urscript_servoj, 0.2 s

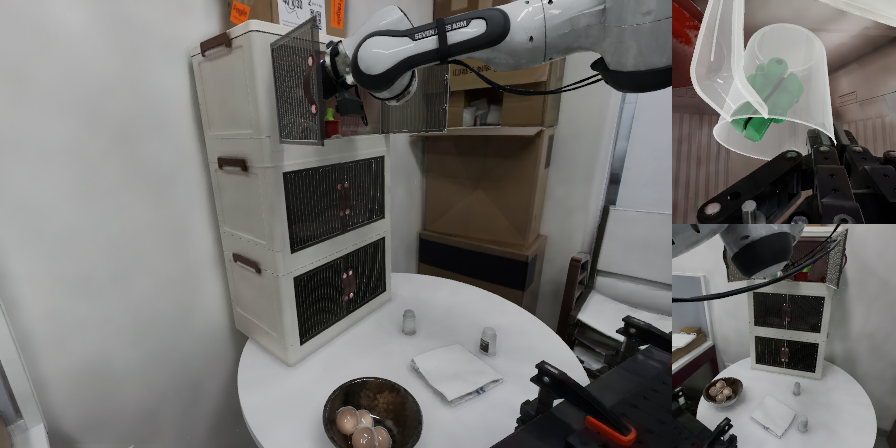R joints -45 67 77 -89 -54 161 -13, 824 201 642, 64 59 -49, -68 74 0, 6. Camera 22 472 612, 86 -43 -29, -46 -88 -5
servoj([-0.7917, 1.1662, 1.3472, -1.5616, -0.9474, 2.8108, -0.2191])
rq_move(237)

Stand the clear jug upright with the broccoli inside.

servoj([-0.8012, 1.1508, 1.3594, -1.5815, -0.9675, 2.7533, -0.2816])
rq_move(254)
